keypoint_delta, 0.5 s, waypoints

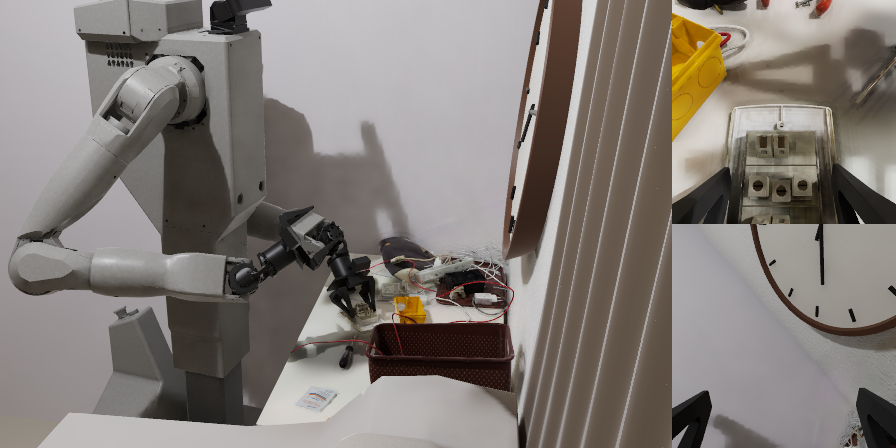R -32 594 1616, 79 -47 39, 61 67 -42, 89. L 65 867 1743, 39 65 -65, -85 0 -52, 62. Camera 895, 0 34 94, 100 0 0

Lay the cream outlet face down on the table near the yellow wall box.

R500500500497497502503502498 L498489504475499483524500512
